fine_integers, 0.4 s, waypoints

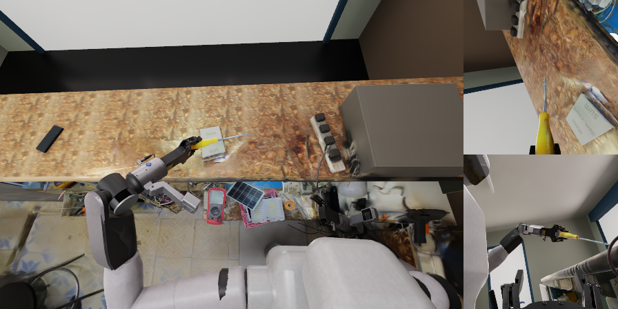R 206 -50 330, 19 76 63, 97 -7 -22, 70. L 384 343 500, 69 -54 -48, -31 38 -87, 25. Camera 133 197 1074, 35 6 -94, 2 -100 -6
20607,-4983,33002,-8534,-4863,-14224,6979,38403,34339,50024,-9142,21614,-12178,2517

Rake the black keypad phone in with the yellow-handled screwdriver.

20608,-4982,33007,-8526,-4871,-14221,6996,48364,54100,50250,-15572,16752,-9113,0
